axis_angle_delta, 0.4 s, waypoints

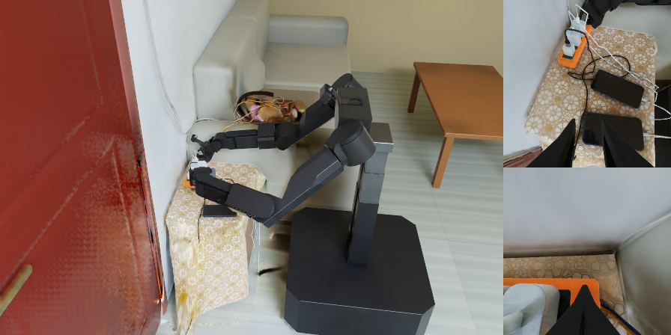R 676 -260 40, 68 -4 -73, -5 -100 1, 0. L 558 83 186, 19 -74 -65, -97 -25 0, 26. Camera 162 1500 1239, 11 -82 -56, -99 -14 0

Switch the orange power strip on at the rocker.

right position: -0.5 -0.1 0.0; rotation: -0.01 0.98 -0.21 2.2
left position: 0.0 0.0 0.0; gripper: 2.7
